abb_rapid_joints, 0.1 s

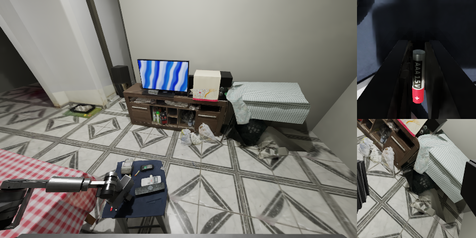R joints 156 12 -52 -108 107 128 8, 350 -514 763, 88 1 -47, 31 -77 57, 72. L joints 59 69 -21 -86 -35 66 33, 398 323 0, 8 4 -100, -92 39 -5, 9. Base. Camera 80 1 822, 81 1 -58, 0 -100 -1
T_ROB_R: MoveAbsJ [156.4,11.7,-52.3,-107.6,107.4,127.7,7.6], vmax, fine, tool0;
T_ROB_R: g_MoveTo 71.9;
T_ROB_L: MoveAbsJ [59.5,68.8,-20.8,-85.9,-34.8,65.5,33.1], vmax, fine, tool0;
T_ROB_L: g_MoveTo 8.9;
Set_base [0.0,0.0,0.0];

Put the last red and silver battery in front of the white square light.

T_ROB_L: MoveAbsJ [59.1,67.9,-21.4,-88.0,-35.3,67.1,32.9], vmax, fine, tool0;
T_ROB_L: g_MoveTo 4.6;
